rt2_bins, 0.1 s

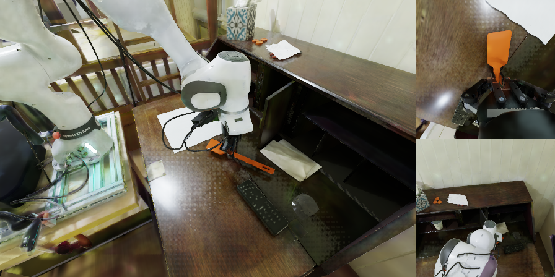R 466 -309 35, 1 -1 -100, 87 49 0, 18. Camera 241 -650 523, 26 66 -71, 89 -44 -8

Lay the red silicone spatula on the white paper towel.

0 122 148 131 128 128 130 254
